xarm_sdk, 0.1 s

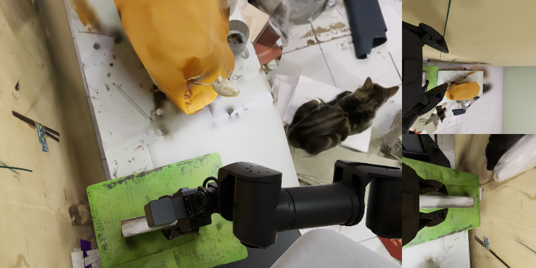R 290 100 64, 12 52 -84, 98 -22 1, 40. L 485 228 660, 57 -9 -82, -16 -99 0, 92. Camera 212 38 1029, 23 -11 -97, -45 -89 0
right.set_servo_cartesian([290.4, 100.2, 64.1, 179.5, -32.4, 77.7])
right.set_gripper_position(369)
left.set_servo_cartesian([484.9, 228.4, 660.0, 179.8, -35.3, -8.9])
left.set_gripper_position(850)

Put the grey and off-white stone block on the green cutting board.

right.set_servo_cartesian([288.2, 98.1, 56.9, 179.8, -32.0, 77.7])
right.set_gripper_position(0)
